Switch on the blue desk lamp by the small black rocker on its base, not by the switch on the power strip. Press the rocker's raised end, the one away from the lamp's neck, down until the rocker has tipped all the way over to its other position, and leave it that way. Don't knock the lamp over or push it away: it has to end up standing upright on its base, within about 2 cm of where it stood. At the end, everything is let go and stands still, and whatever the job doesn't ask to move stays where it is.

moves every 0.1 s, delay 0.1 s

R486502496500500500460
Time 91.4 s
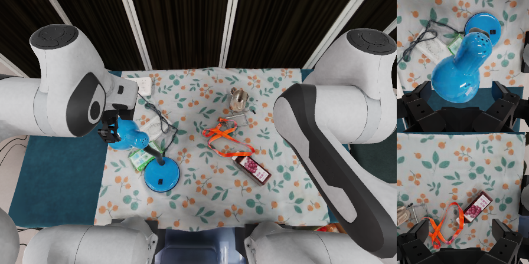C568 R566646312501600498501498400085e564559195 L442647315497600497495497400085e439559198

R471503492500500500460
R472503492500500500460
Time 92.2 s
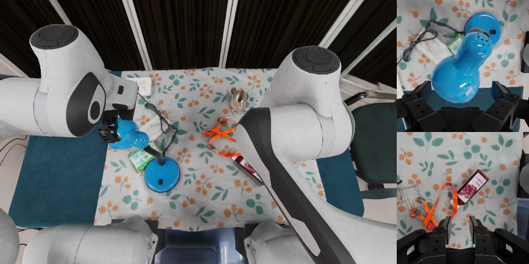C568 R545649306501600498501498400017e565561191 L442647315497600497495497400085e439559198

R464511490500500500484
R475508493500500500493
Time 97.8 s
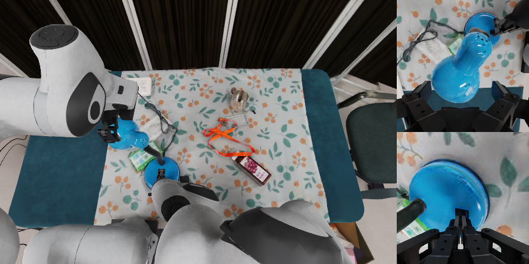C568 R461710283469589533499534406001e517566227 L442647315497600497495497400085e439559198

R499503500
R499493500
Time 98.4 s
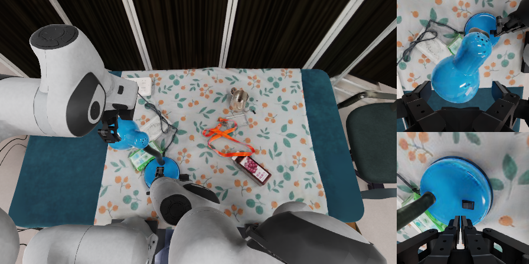C568 R462699282468589533499534406013e528560225 L442647315497600497495497400085e439559198

R517462489500500500540e555482475
R515468491499500499540e548487476
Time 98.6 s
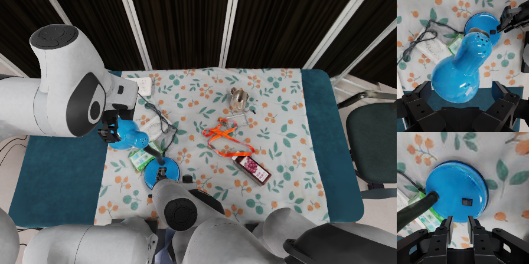C568 R464694281468588534499536407030e535557221 L442647315497600497495497400085e439559198

R515472488498500499540e546489479
R512479489497500500540e537492486
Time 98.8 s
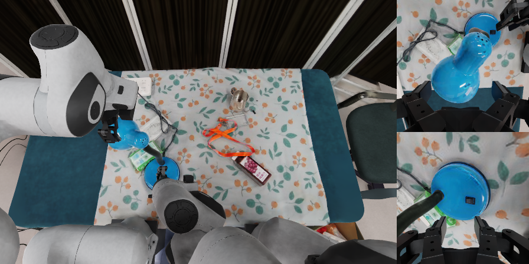C568 R466691281468588535499536407048e540556218 L442647315497600497495497400085e439559198

R508485491498500500537e527494490
R505492493498500500528e516497495
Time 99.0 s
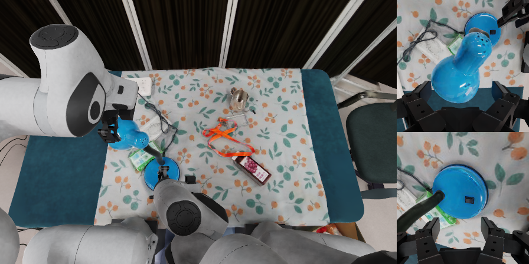C568 R467688279468589533499535406066e545555216 L442647315497600497495497400085e439559198

R503499498499500500519
R502502503500500500510
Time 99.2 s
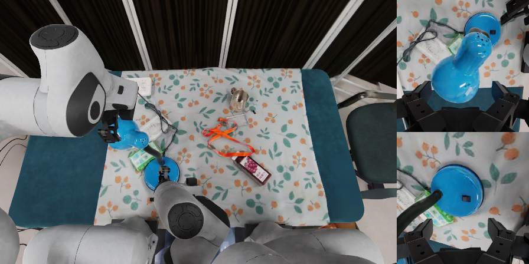C568 R467687278468589533498534406083e547554216 L442647315497600497495497400085e439559198

hold
hold
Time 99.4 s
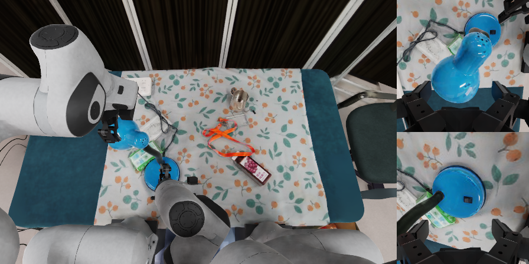C568 R467687279468589533498534406085e547554216 L442647315497600497495497400085e439559198

hold
hold
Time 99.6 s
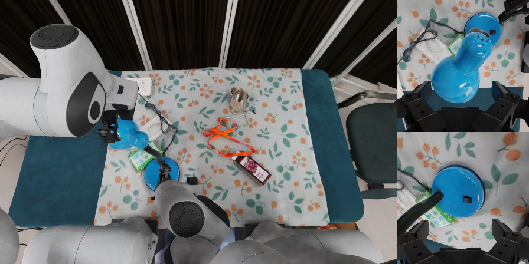C568 R467687278468589533498534406085e547554216 L442647315497600497495497400085e439559198

hold
hold
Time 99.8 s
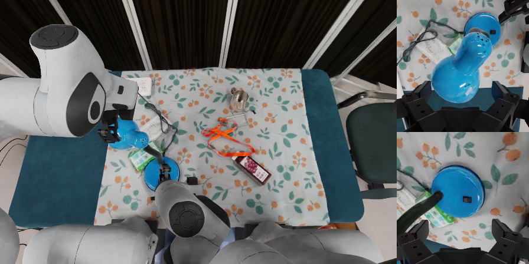C568 R467687278468589533498534406085e547554216 L442647315497600497495497400085e439559198

hold
hold
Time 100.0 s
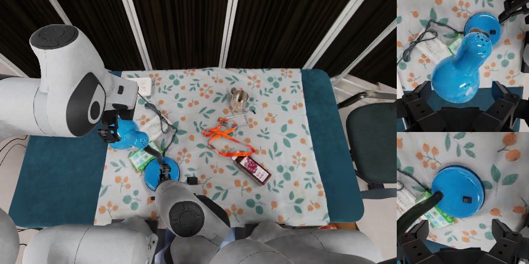C568 R467687278468589533498534406085e547554216 L442647315497600497495497400085e439559198

hold
hold
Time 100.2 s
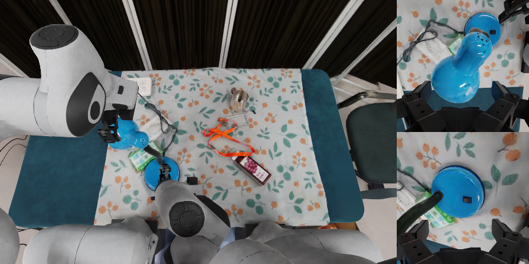C568 R467687278468589533499534406085e547554216 L442647315497600497495497400085e439559198

hold
hold
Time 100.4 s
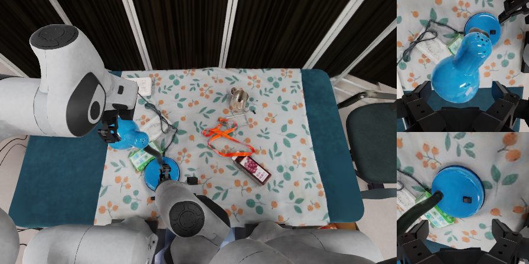C568 R467687278468589533499534406085e547554216 L442647315497600497495497400085e439559198

hold
hold
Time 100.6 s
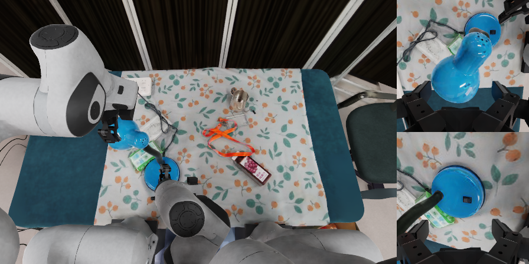C568 R467687278468589533499534406085e547554216 L442647315497600497495497400085e439559198

done
